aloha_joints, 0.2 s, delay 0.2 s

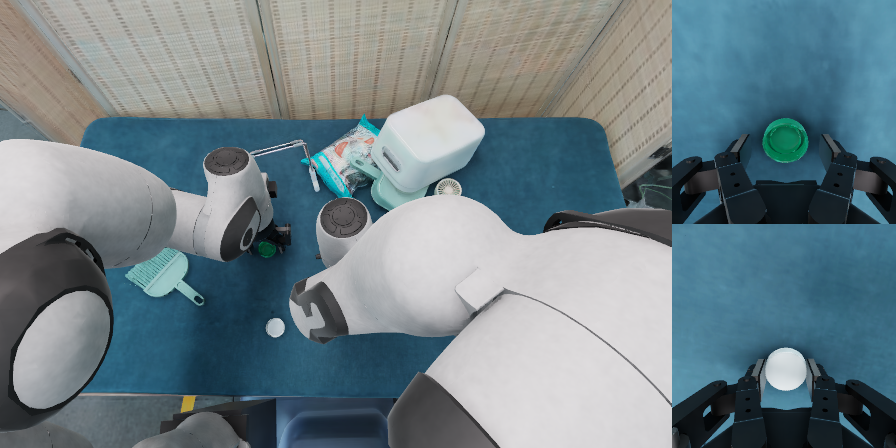R joints 46 11 -13 -157 11 168 59, 332 -54 26, 0 -1 -100, -99 -15 0, 35. L joints -2 18 -13 -145 5 156 -63, 407 124 20, -12 0 -99, -3 -100 0, 61. Camera 118 -34 864, 37 -1 -93, -7 -100 -2
[-0.032, 0.308, -0.229, -2.533, 0.088, 2.716, -1.098, 0.71, 0.809, 0.199, -0.224, -2.745, 0.188, 2.929, 1.036, 0.42]

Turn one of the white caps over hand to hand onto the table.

[-0.032, 0.309, -0.228, -2.527, 0.089, 2.714, -1.098, 0.71, 0.809, 0.198, -0.224, -2.744, 0.188, 2.929, 1.035, 0.00]
